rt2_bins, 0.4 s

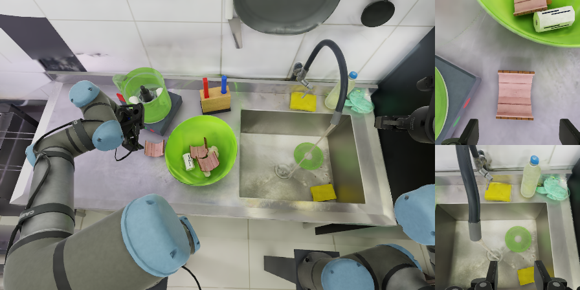R 381 -359 671, 48 1 -87, 0 -100 -1, 40. L 435 364 378, 3 -24 -97, -99 -14 0, 81. Camera 62 56 1223, 39 2 -92, 6 -100 0

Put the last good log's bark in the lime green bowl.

0 128 128 128 128 128 128 139 128 131 105 125 126 122 17
